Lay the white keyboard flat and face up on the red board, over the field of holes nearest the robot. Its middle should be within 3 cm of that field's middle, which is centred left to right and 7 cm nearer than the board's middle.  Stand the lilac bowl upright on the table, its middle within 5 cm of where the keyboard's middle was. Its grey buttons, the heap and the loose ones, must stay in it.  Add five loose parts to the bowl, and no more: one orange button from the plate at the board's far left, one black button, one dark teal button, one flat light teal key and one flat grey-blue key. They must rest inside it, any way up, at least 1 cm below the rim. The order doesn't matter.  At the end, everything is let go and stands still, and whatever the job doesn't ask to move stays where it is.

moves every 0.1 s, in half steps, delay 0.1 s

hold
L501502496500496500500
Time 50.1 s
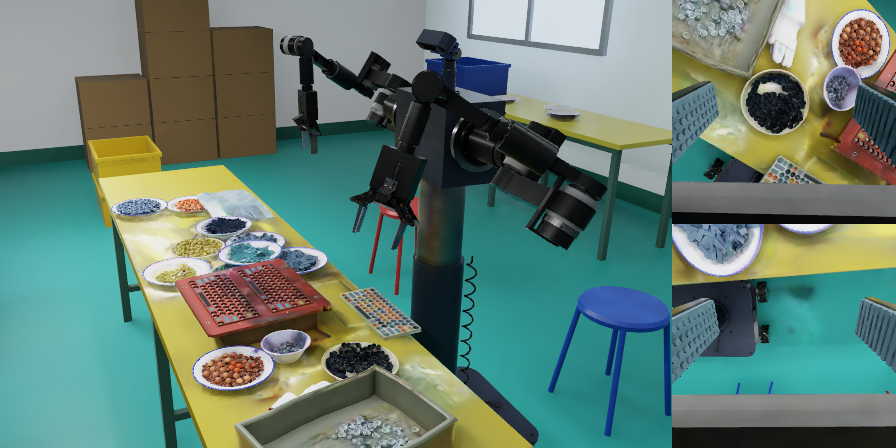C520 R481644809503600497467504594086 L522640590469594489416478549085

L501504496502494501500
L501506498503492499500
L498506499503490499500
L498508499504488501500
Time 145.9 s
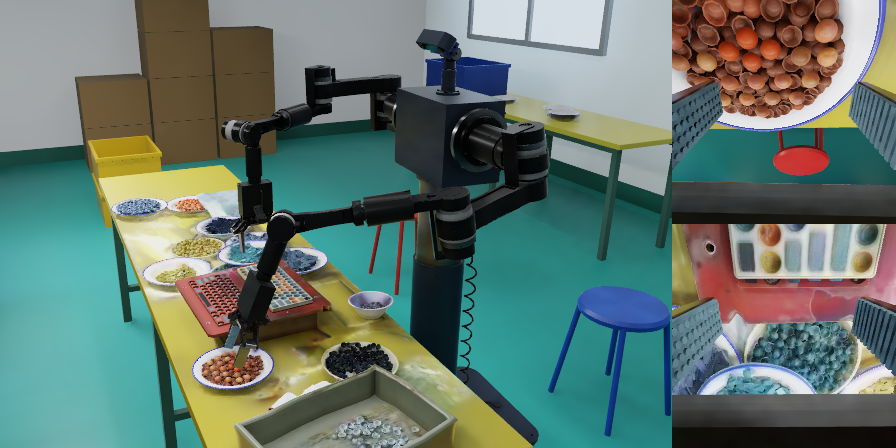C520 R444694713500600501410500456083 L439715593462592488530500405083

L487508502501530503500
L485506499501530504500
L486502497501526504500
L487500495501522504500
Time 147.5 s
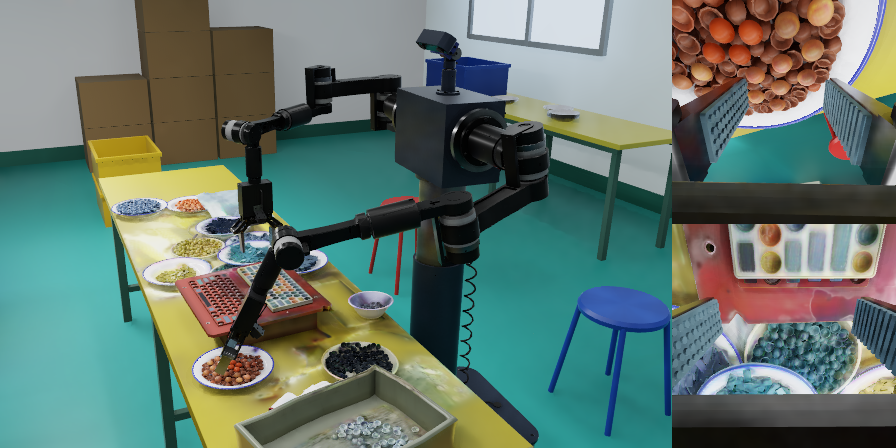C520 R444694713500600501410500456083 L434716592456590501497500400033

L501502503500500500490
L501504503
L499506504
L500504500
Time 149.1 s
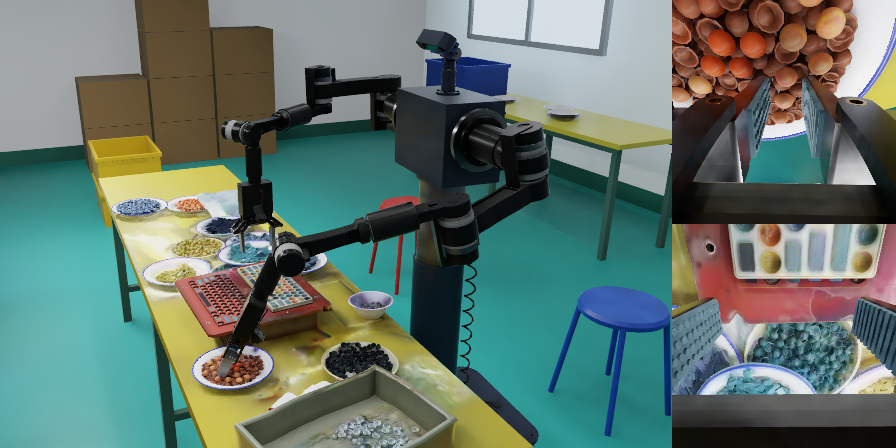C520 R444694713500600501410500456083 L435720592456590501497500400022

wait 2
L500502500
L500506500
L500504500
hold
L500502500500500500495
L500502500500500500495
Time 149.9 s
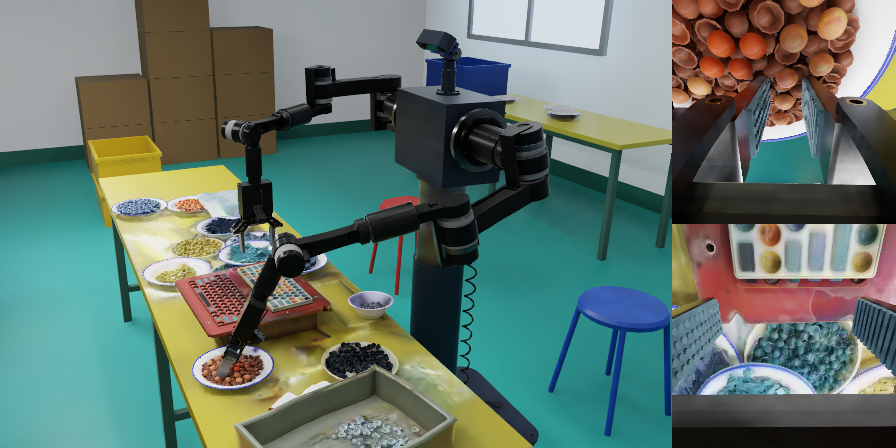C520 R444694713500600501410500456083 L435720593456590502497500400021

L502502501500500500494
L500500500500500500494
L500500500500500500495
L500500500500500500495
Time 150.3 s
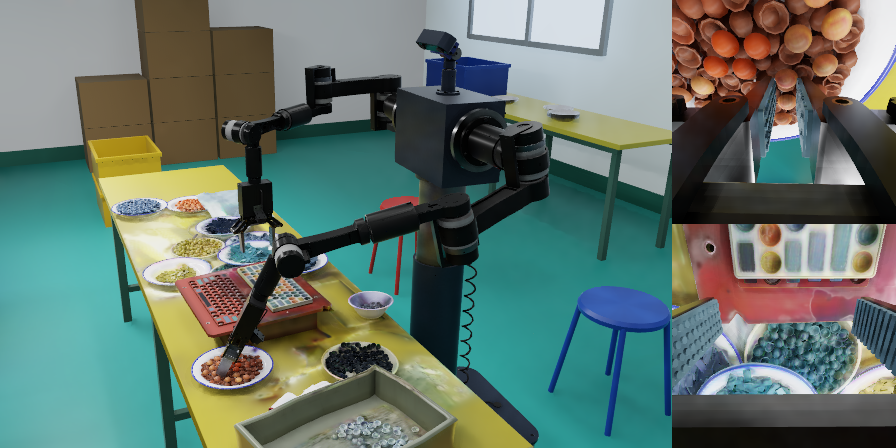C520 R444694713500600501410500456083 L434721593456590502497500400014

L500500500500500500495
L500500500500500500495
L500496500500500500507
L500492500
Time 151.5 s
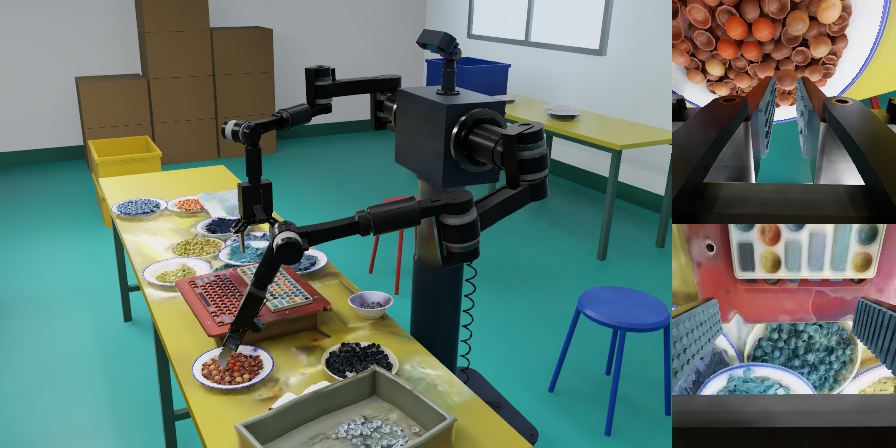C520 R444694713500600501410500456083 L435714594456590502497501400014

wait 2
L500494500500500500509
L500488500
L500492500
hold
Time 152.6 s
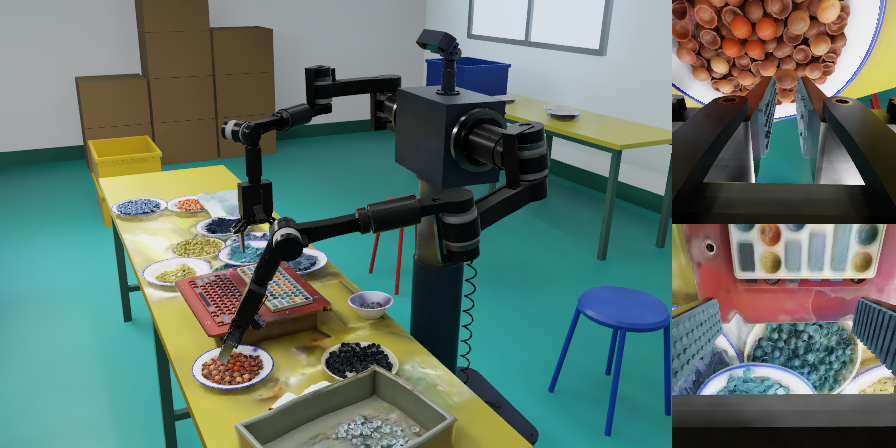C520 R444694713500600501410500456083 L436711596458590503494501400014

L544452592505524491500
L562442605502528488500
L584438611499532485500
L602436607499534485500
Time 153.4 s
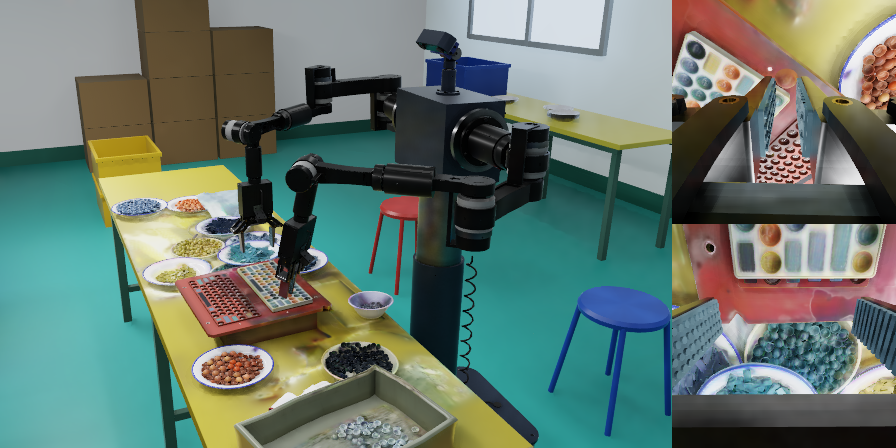C520 R444694713500600501410500456083 L476688637483598514450504414014

L581476523493518491500
L547486510496510494500
L518494504
hold
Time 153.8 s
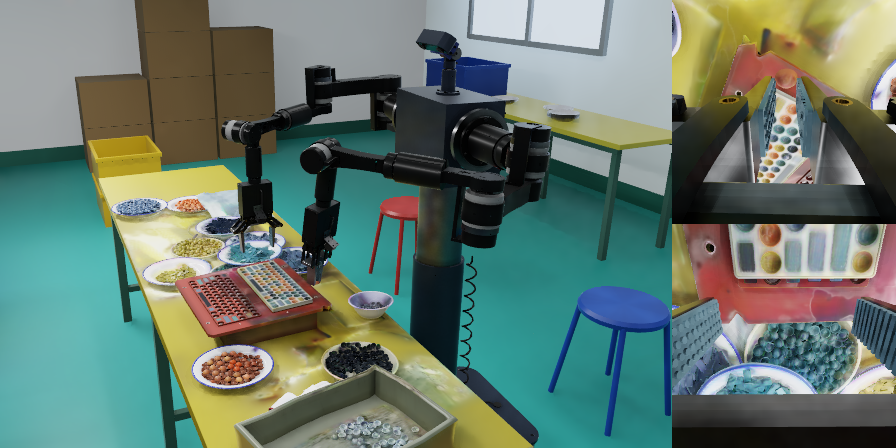C520 R444694713500600501410500456083 L488684641488599512443504418014

hold
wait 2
L520524522495510496500
L576576574484534486500
L634616624473558480500
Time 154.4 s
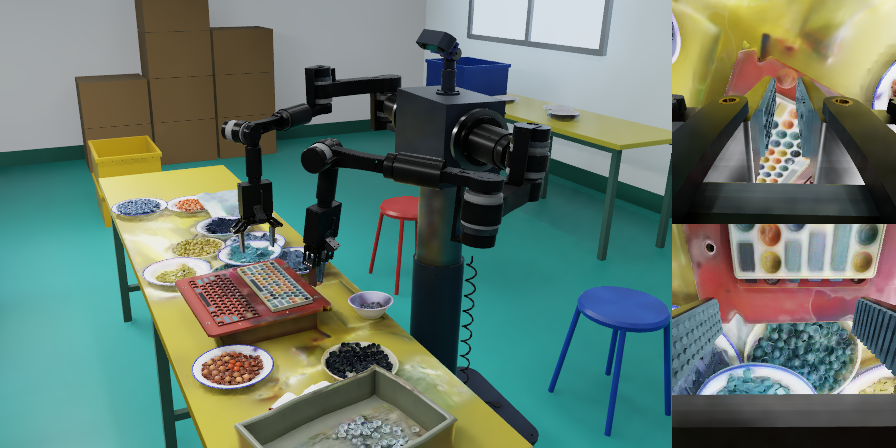C520 R444694713500600501410500456083 L499694650496600504430500428014

L661614649473568482500
L649582636481564487500
L599544591492544493500
L538514537496516499500
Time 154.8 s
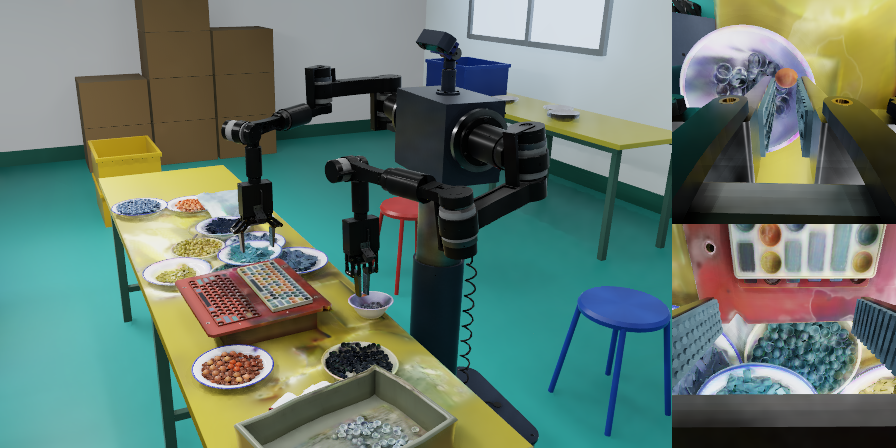C520 R444694713500600501410500456083 L525710674504600493408501460014

L506502506
hold
hold
hold
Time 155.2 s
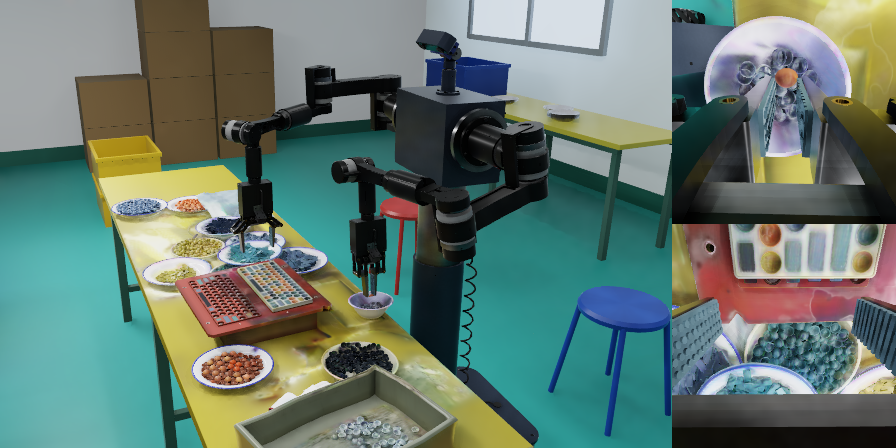C520 R444694713500600501410500456083 L525710674504600492408500460014

L499512502
L499524502
L499528502
L499522504
L499518502
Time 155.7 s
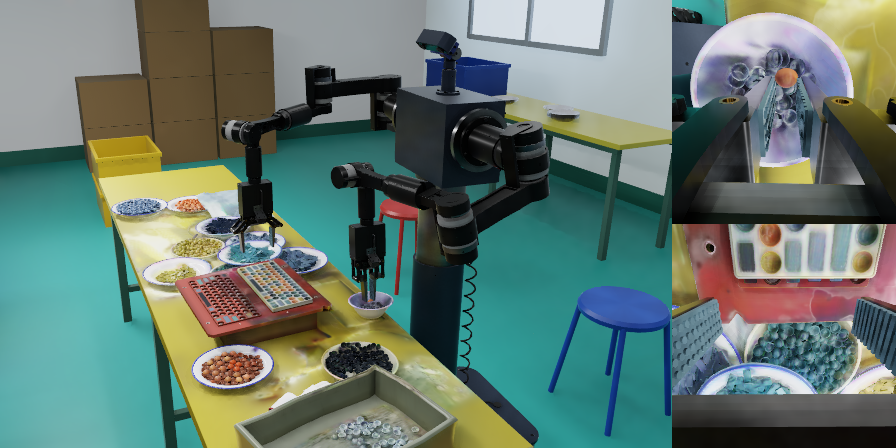C520 R444694713500600501410500456083 L525714674504600491409500460014

L500518500
L502510501500500500514
L501502503500500500514
L500500500500500500510
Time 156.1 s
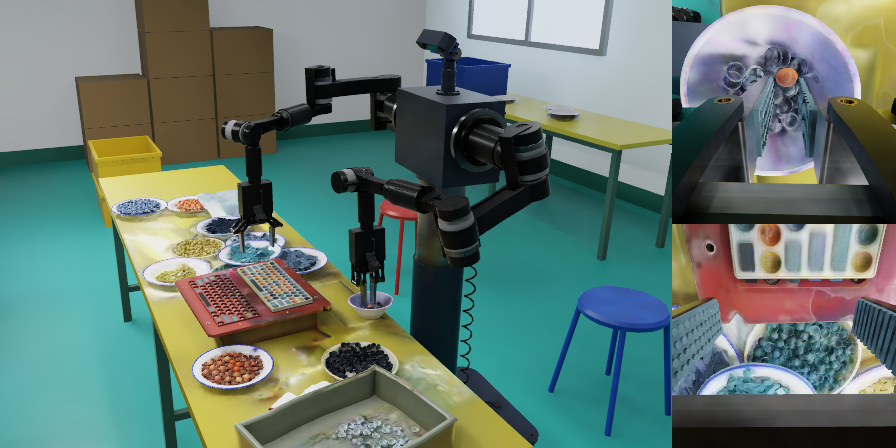C520 R444694713500600501410500456083 L525716674503600492408500460025

hold
hold
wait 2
L500488500
L500476500
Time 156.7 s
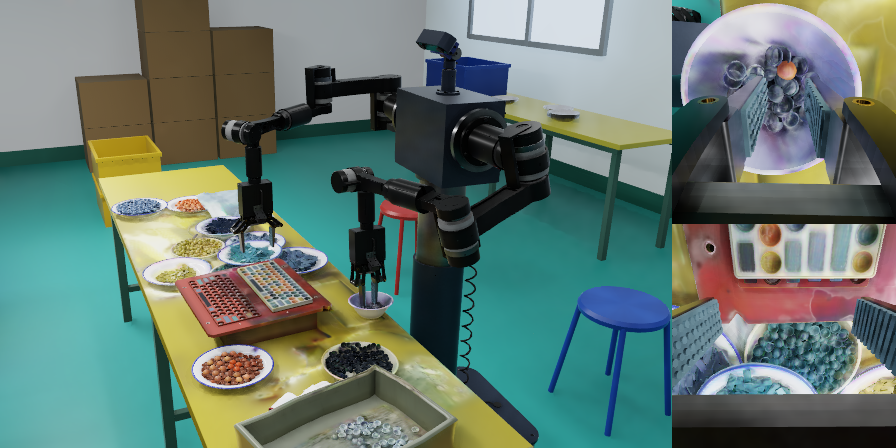C520 R444694713500600501410500456083 L525716674504600492408500460026

L500472500
L500472500500500500540
L498472499500500500540
L498480499500500500540
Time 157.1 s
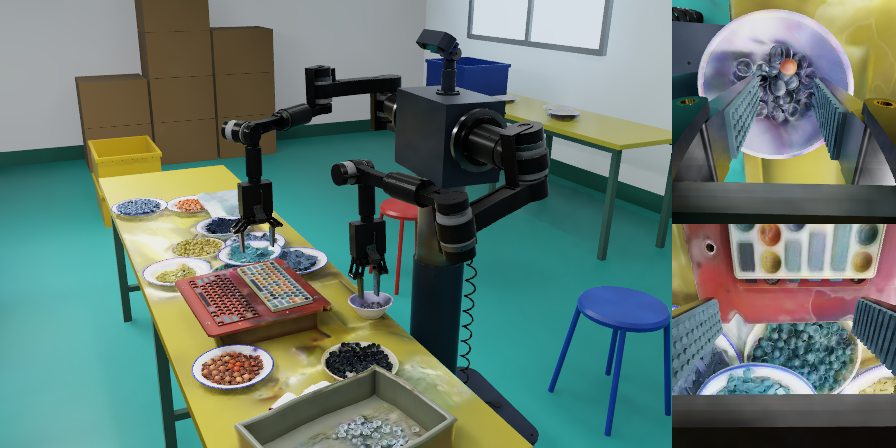C520 R444694713500600501410500456083 L525710675503600492408500460063

L500482500500500500527
L500476500500500500515
L500484500500500500507
L500496500
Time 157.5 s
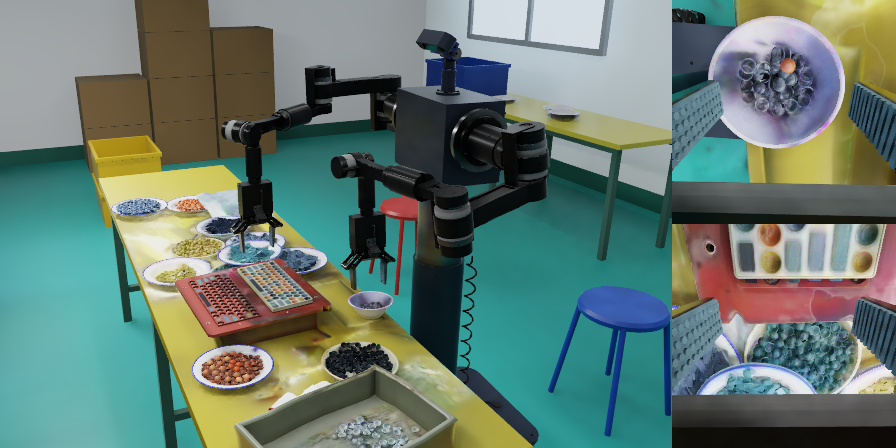C520 R444694713500600501410500456083 L525706675503600492408500460083

hold
hold
L488496479500494500500
L461486425502476501500
L436470365503458503500
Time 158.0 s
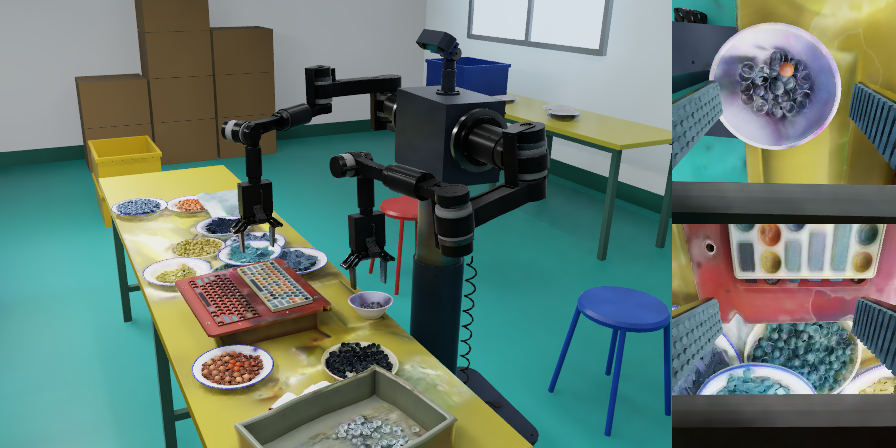C520 R444694713500600501410500456083 L522705668505600493412501453083

L427454330504446506500
L437446327508444507500
L453446352508450507500
L472462405506468506500
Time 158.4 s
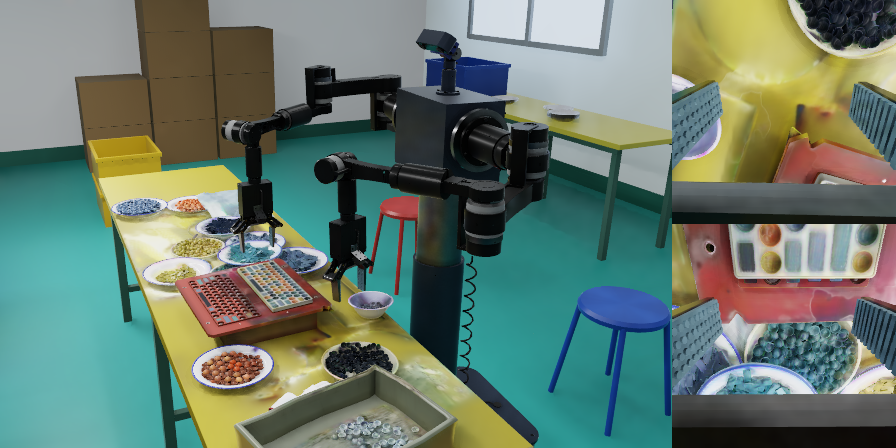C520 R444694713500600501410500456083 L508694632502600498436500423083

L490486462503488503500
L499498491
hold
hold
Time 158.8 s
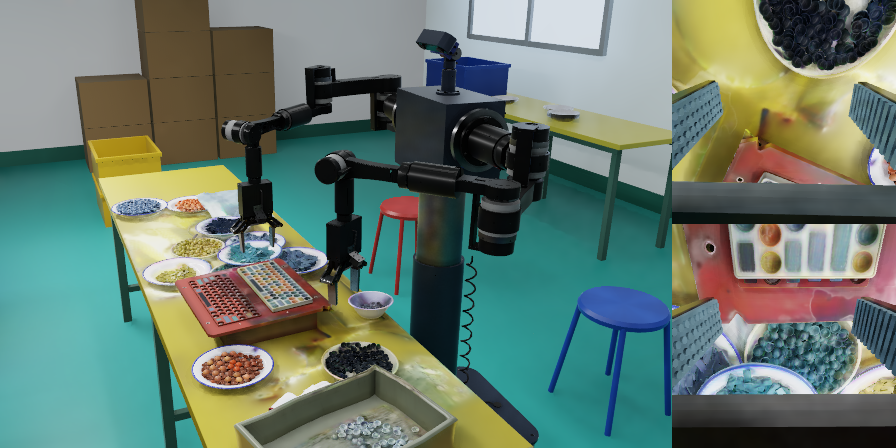C520 R443695714501600499410500457083 L507692628500600500441500419083

hold
R478520509492510497500
R429566532477534492500
R390598563472552490500
R408582567479544493500
R462536535492520497500
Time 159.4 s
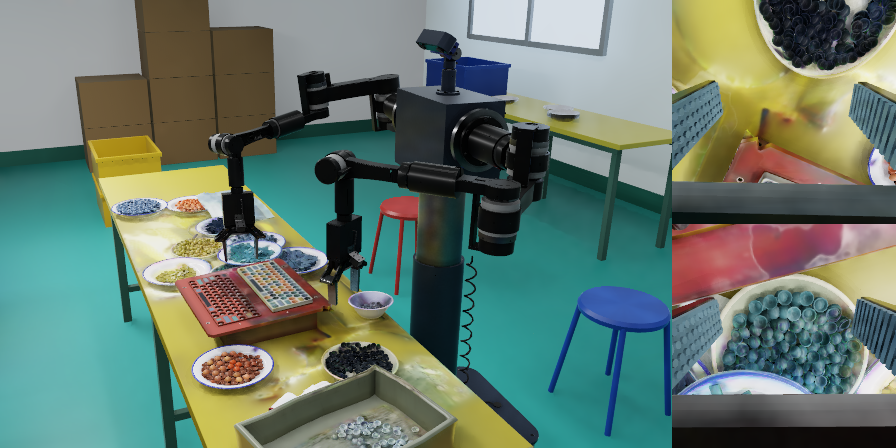C520 R426710724503599484401500484083 L507692628500600500441500419083

R495506507
hold
hold
hold
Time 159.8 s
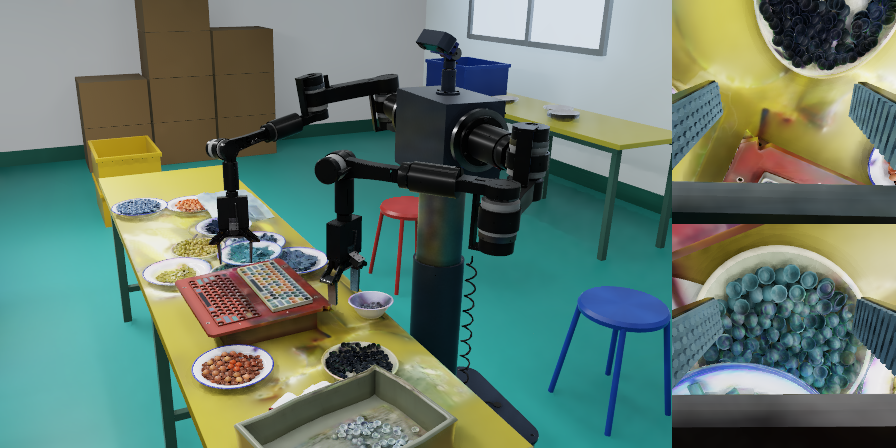C520 R426711725503599483401501485083 L507692628500600500441500419083

hold
R500502500502496501500
R502508501506482506500
R503514497511464510500
R504516495515452512500
R505516493518446515500
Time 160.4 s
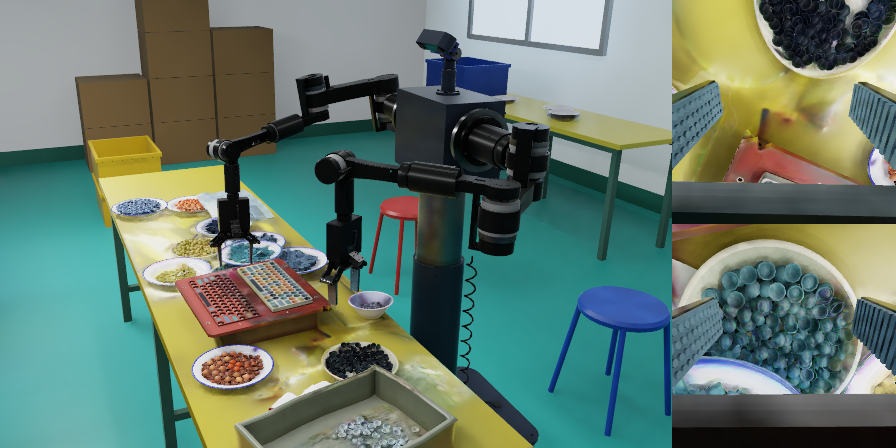C520 R426713724498600492410495457083 L507692628500600500441500419083

R504514495521442514500
R504510495521442512500
R505506493519450511500
R504504495514462507500
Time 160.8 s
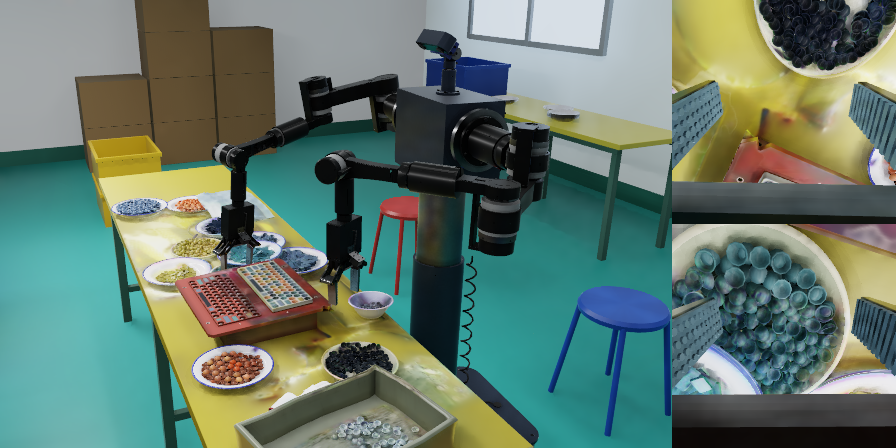C520 R426715723491599503432496427083 L507692628500600500441500419083

R503502497509476503500
R500502500504492501500
hold
hold
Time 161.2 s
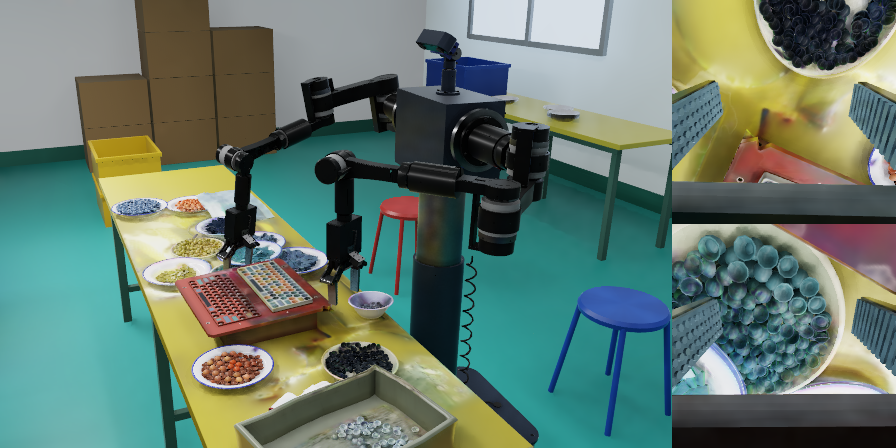C520 R427715723489599506440498420083 L507692628500600500441500419083

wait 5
R502506501495498496500
R502516501481498487500
R501518504471498481500
R497510508476500485500
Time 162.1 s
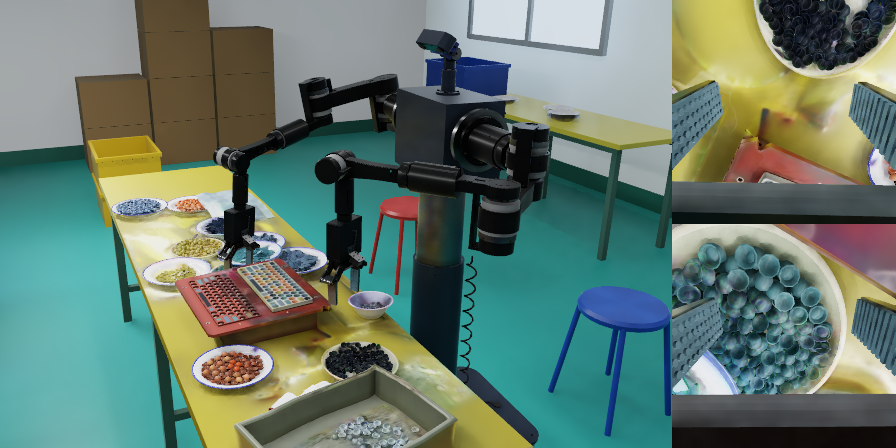C520 R427718723497600494442493419083 L507692628500600500441500419083

R496502505489502494500
hold
hold
hold
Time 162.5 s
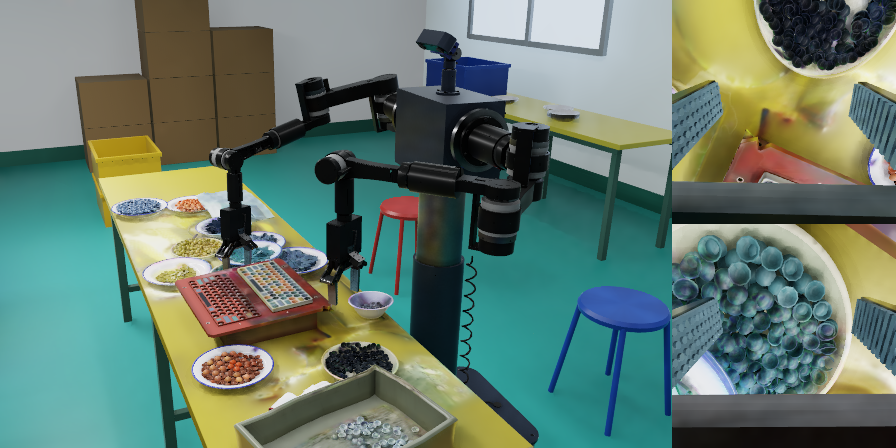C520 R427718724500599489441491420083 L507692628500600500441500419083

hold
R500500500507500505500
R501496498521502512500
R502486494530502517500
R503484492522500514500
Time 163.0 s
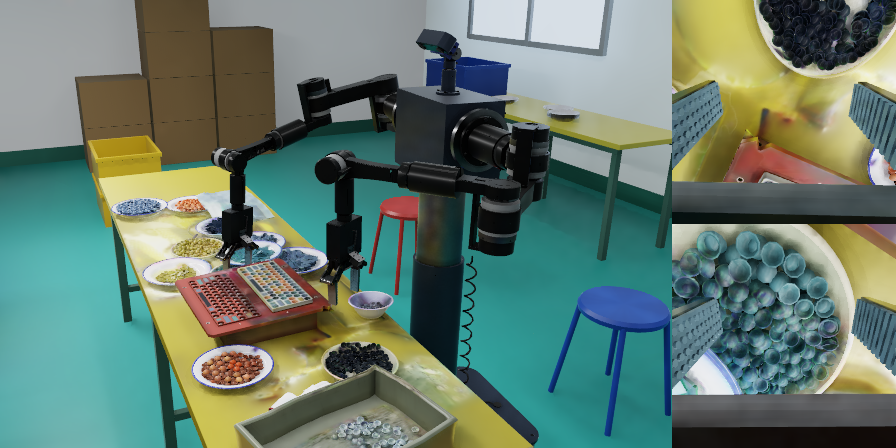C520 R427718724492600503440497420083 L507692628500600500441500419083

R502492494508498507500
hold
hold
hold
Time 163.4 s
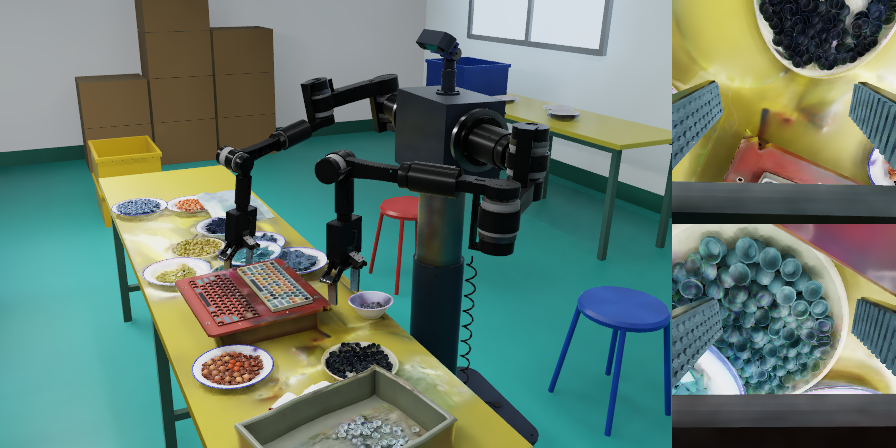C520 R427717723489599506441499419083 L507692628500600500441500419083

hold
R498502499502500501460
R497504501502500501460
R500504500500500500460
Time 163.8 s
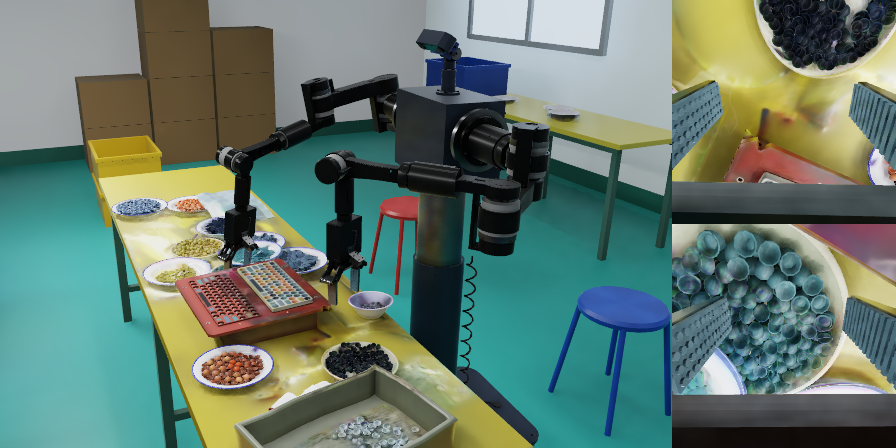C520 R427717723489599507440499420044 L507692628500600500441500419083

R499506502500502500472
R499506502500500500492
R499506502
R497506501
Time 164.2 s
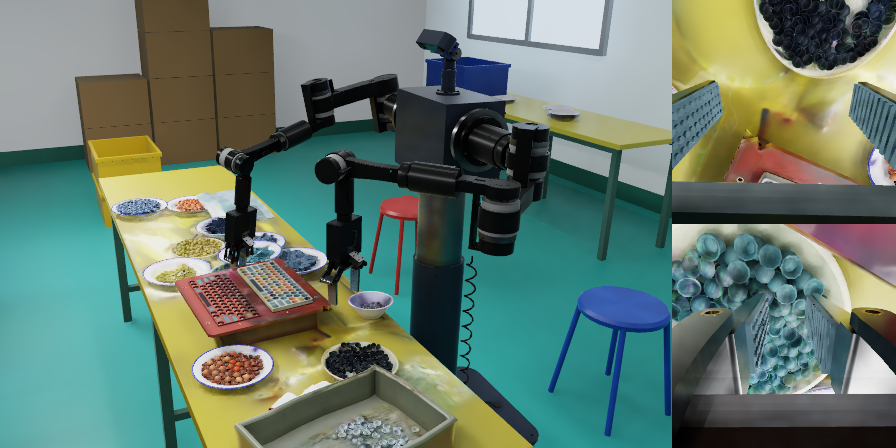C520 R427718723489599507440499420026 L507692628500600500441500419083

R497506501
R499506502
R500504500
R500504500
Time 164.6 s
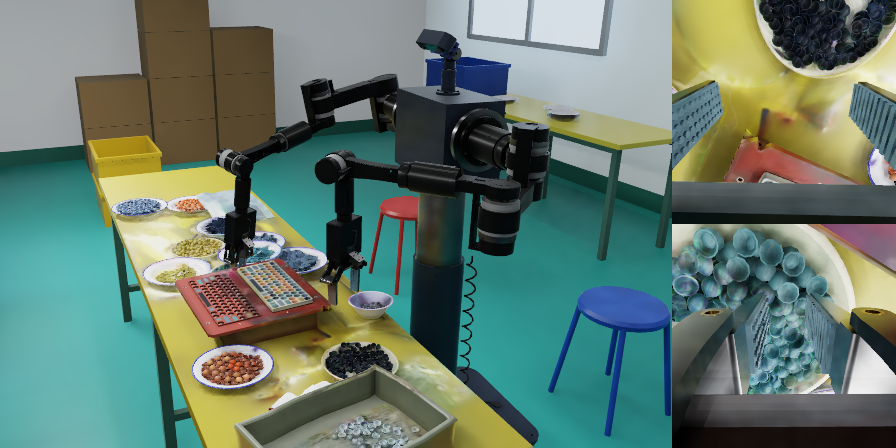C520 R427719724489599507440499420026 L507692628500600500441500419083

R500506500
R498506499
R498504499
R500504500
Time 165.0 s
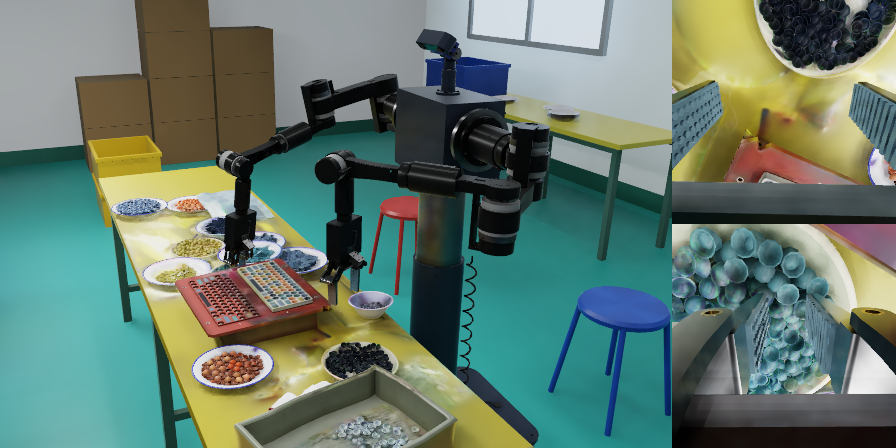C520 R426720724489599507440499420026 L507692628500600500441500419083

R500506500
R500506500
hold
hold
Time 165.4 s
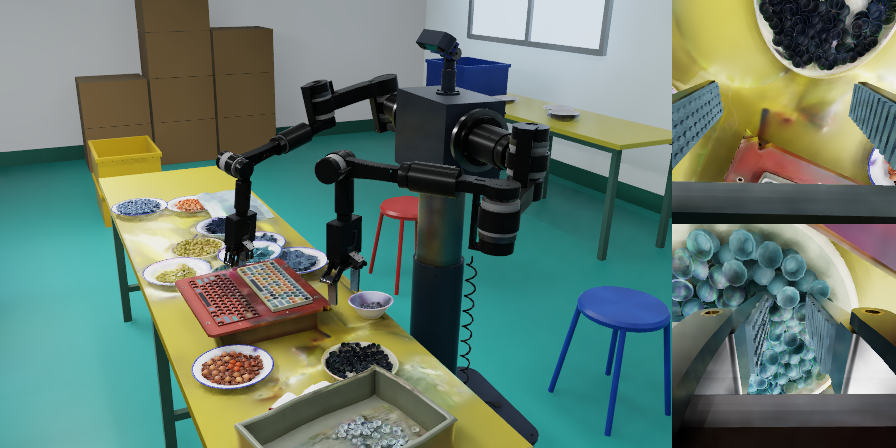C520 R427721724489599507440499420026 L507692628500600500441500419083

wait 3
R501504498
R501508496
R501506498
hold
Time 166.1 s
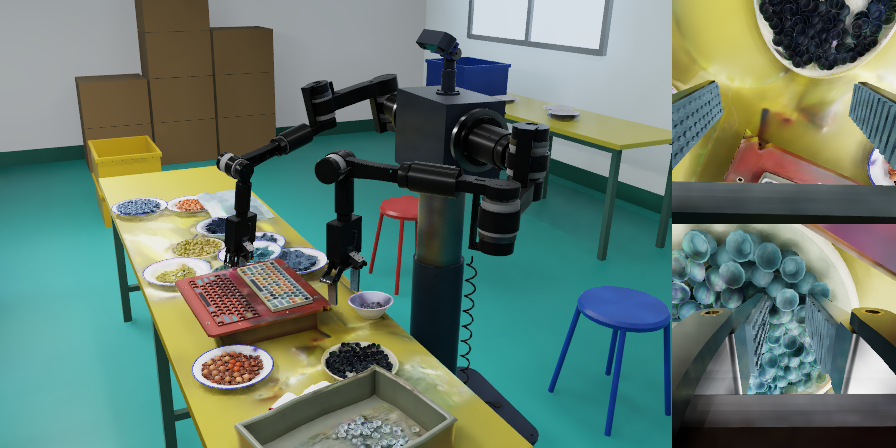C520 R426722723489599507440499420026 L507692628500600500441500419083

R500500500500500500495
R500500500500500500495
R500502500500500500494
R500500500500500500494
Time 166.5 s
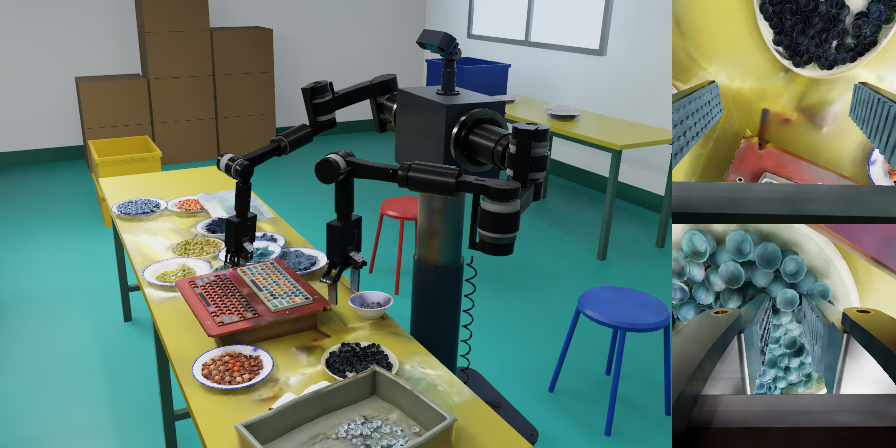C520 R427722723489599507440499420020 L507692628500600500441500419083

R500500500500500500495
R500500500500500500494
R500500500500500500494
R500500500500500500495
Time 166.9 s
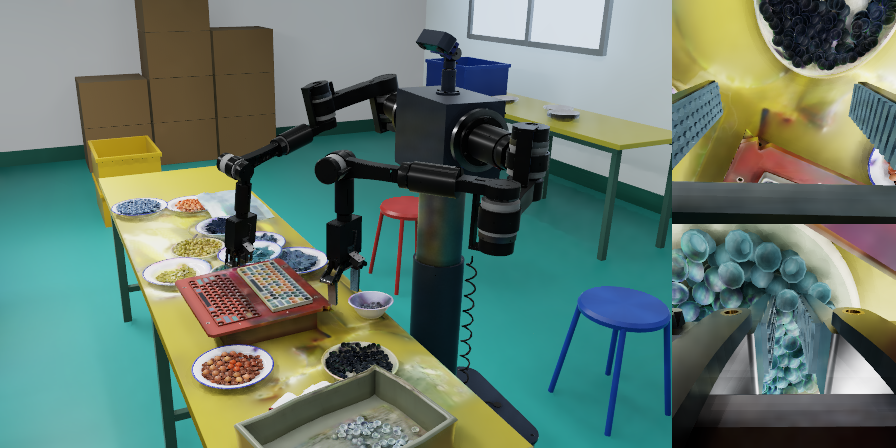C520 R427722723489599507440499420015 L507692628500600500441500419083

R500500500500500500495
R500496500500500500507
R500492500
R500482500
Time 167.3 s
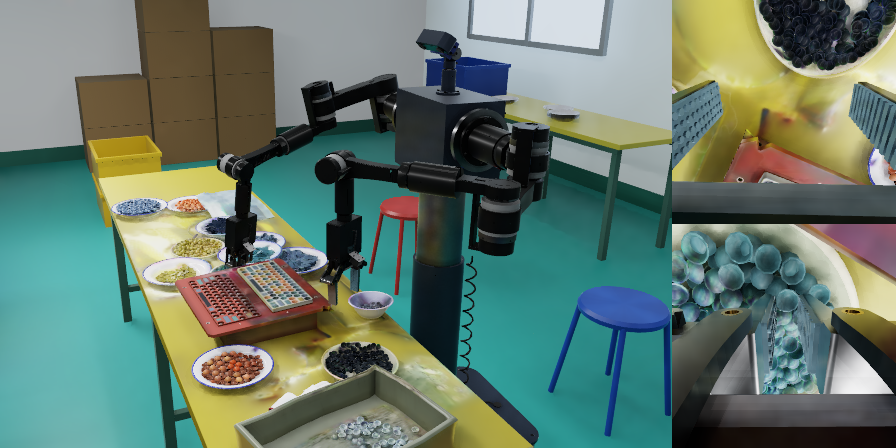C520 R427721723489599507441499420015 L507692628500600500441500419083

R500474500
R500472500
R500472500
R499476502
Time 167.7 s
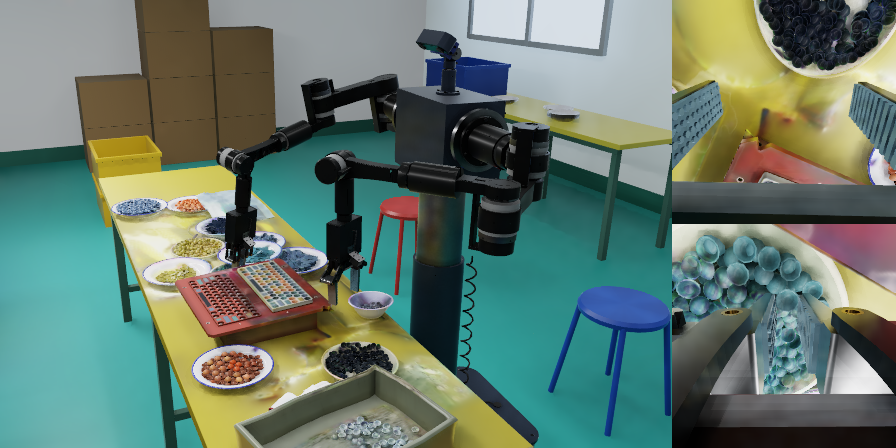C520 R427716723489599507441499419015 L507692628500600500441500419083

R498488499
hold
hold
hold
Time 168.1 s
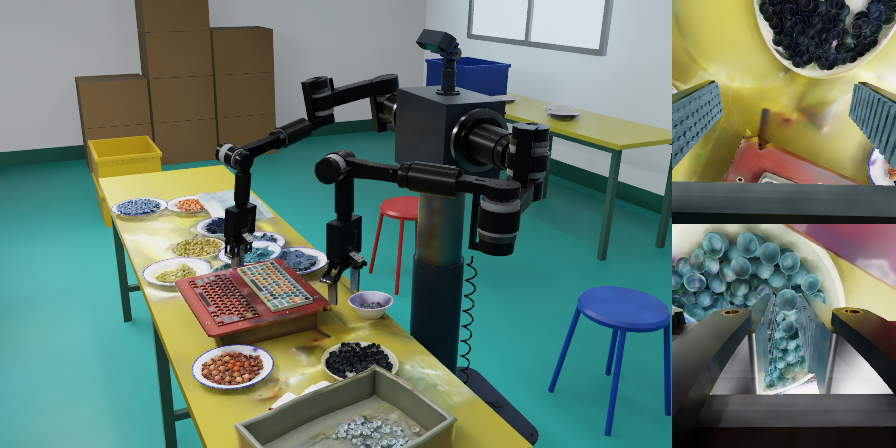C520 R427714723489599507440499420015 L507692628500600500441500419083

hold
R506486496500502500500
R518446485496504499500
R534404476494506498500
R548380483496508499500
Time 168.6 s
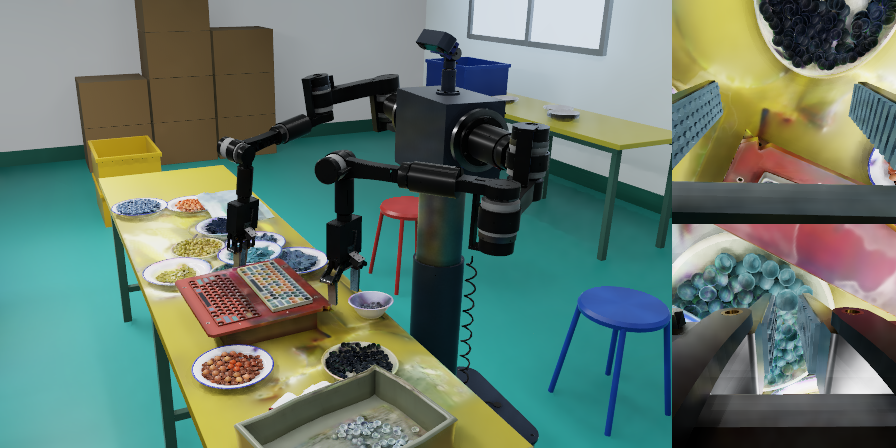C520 R433700719490599505437498422015 L507692628500600500441500419083

R558380493497506501500
R553400506497504501500
R535438510
R511476506
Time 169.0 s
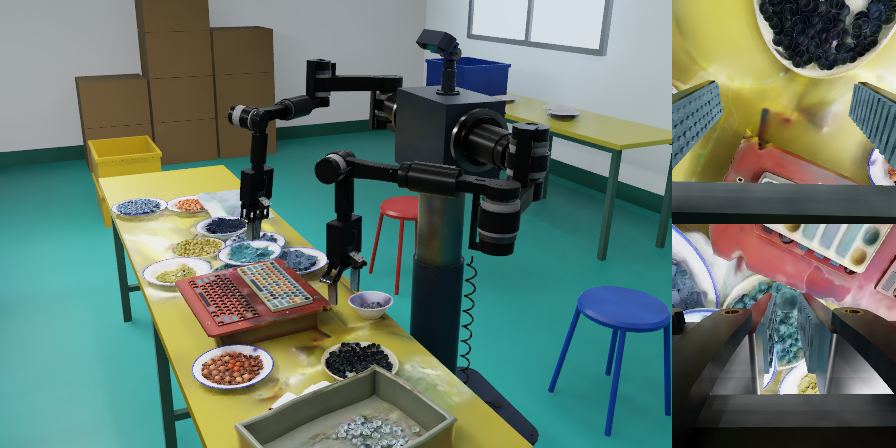C520 R442683720490599504435496424015 L507692628500600500441500419083

R499496502
R500500500
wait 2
R504504495500502500500
R519514483500506500500
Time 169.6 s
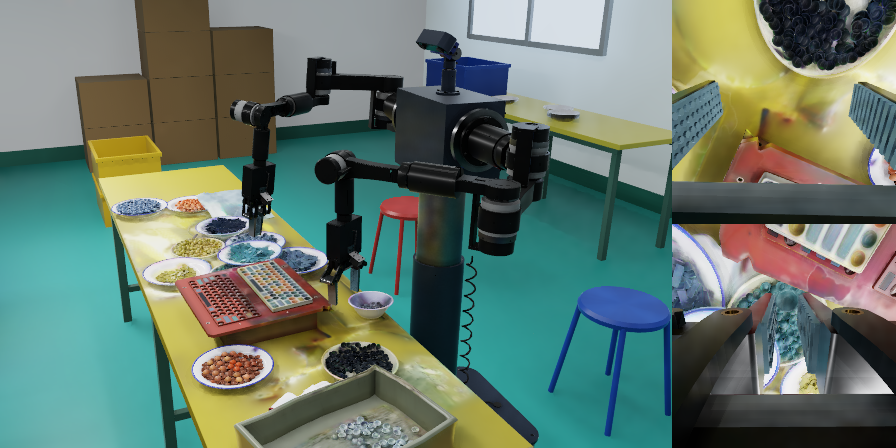C520 R443683719490599504434496425015 L507692628500600500441500419083

R542528466500508500500
R562540450499512497500
R580550437497514497500
R597556431494514498500
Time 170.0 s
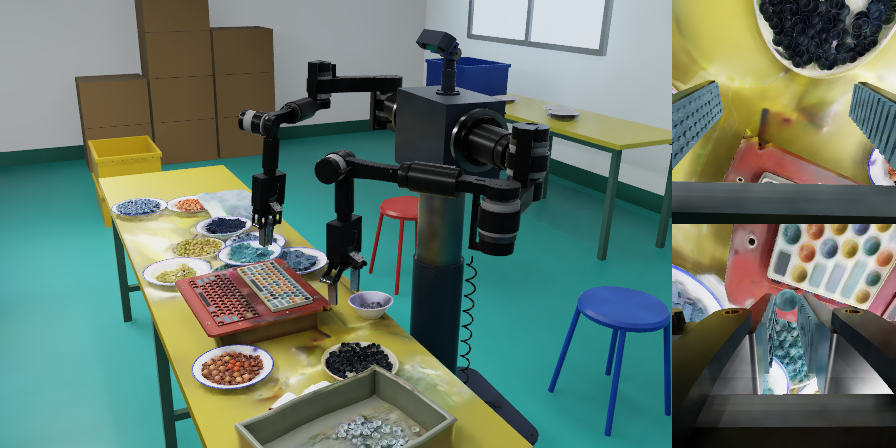C520 R454690710491600504427496432015 L507692628500600500441500419083

R614556426495516496500
R627556424494518494500
R640552425492518493500
R641546432492518493500
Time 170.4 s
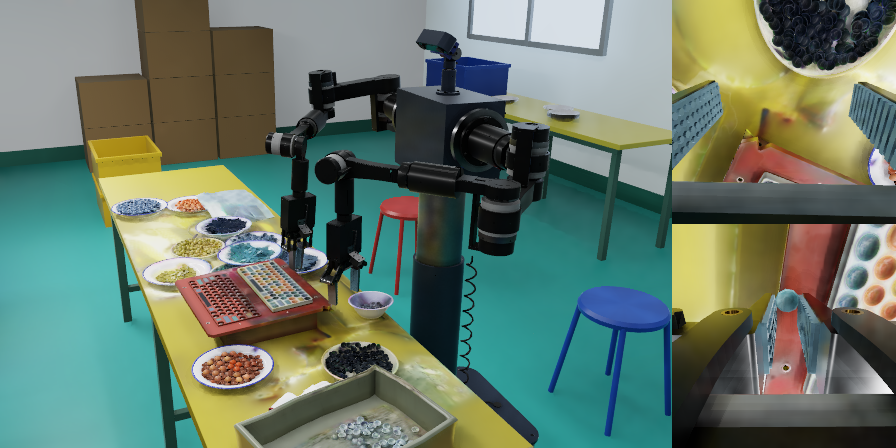C520 R485703692496600499416496446015 L507692628500600500441500419083

R642538436492518493500
R637528445493516491500
R625520453494514492500
R605514463494512492500
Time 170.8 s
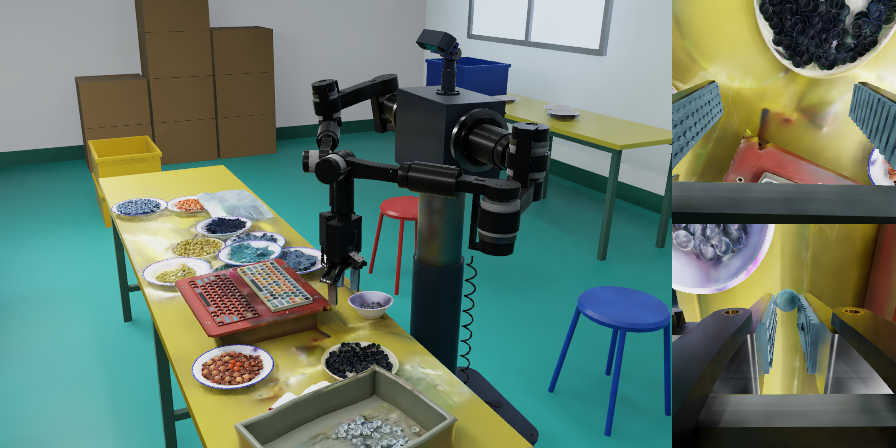C520 R509708681501600495410498457015 L507692628500600500441500419083

R580508473496508494500
R546504485
R517502493
hold
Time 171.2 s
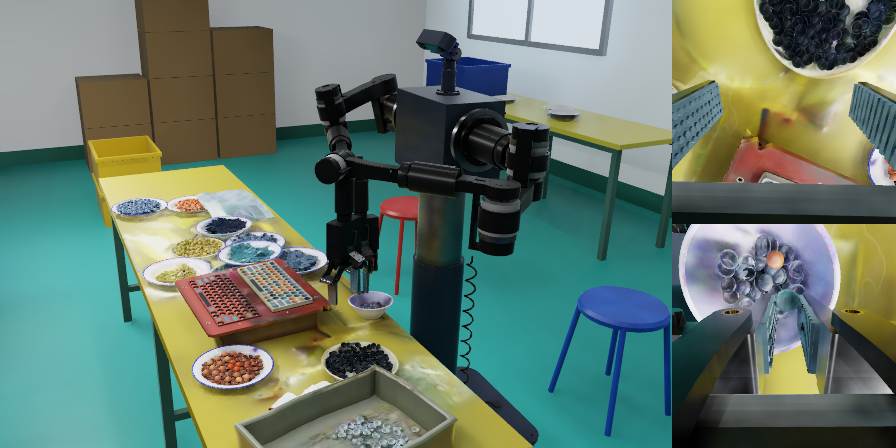C520 R521710678503600493408500460015 L507692628500600500441500419083

hold
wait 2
R502512501
R504522501
R506526502
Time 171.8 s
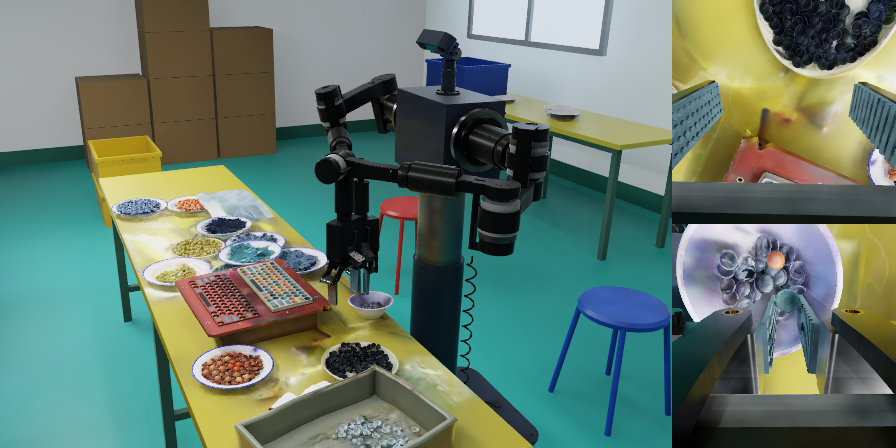C520 R521712678503600493408500460015 L507692628500600500441500419083

R506522502
R504520501
R502518501
R500510500499500497514
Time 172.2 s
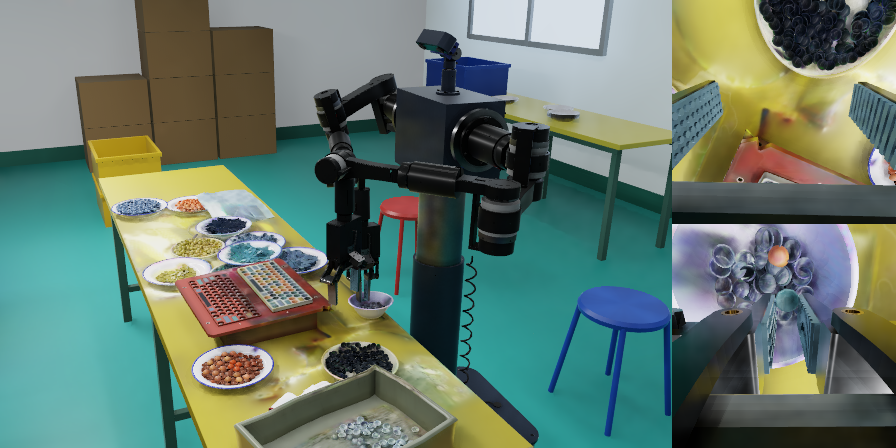C520 R522716678503600493408500460015 L507692628500600500441500419083

R500502500499500497514
R500500500500500500511
hold
hold
